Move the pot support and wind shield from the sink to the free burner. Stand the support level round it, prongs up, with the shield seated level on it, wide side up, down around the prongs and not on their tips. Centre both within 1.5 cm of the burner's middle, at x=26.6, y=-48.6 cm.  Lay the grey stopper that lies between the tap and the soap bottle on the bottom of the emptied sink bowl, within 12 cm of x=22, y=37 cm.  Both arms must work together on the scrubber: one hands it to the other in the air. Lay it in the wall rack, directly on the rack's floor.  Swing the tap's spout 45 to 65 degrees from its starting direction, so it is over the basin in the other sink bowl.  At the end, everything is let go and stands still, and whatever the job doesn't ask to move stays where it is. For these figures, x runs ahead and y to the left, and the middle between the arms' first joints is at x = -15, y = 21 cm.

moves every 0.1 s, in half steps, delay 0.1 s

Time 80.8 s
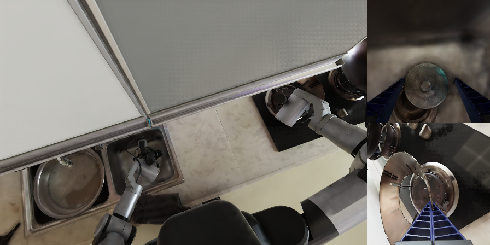C572 R637710330558577527461555426002e619620255 L449787290490589544597500523097e439693206

R503502497 L504500501
R502502499 L504500501
R502502499 L507480492
R503502497 L509462484
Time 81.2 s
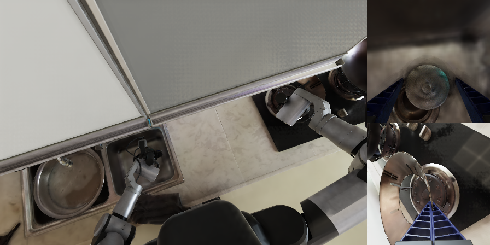C572 R637710330558577527462555426002e619621255 L450786290490589544597500522097e437693205

R503502497 L507438475
L508422471
L500402477508504500500
L493388481513506500500
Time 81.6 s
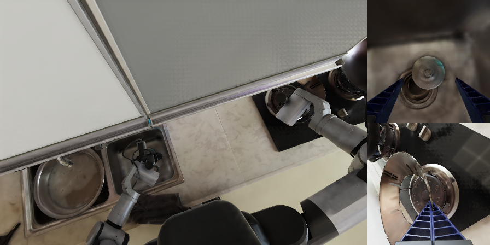C572 R637710330558577527461555426002e619621255 L450770285490588546598501521097e430692198

L484380483512508501500
L485376487512508501500
L486390490512508501500
L488404490510508501500
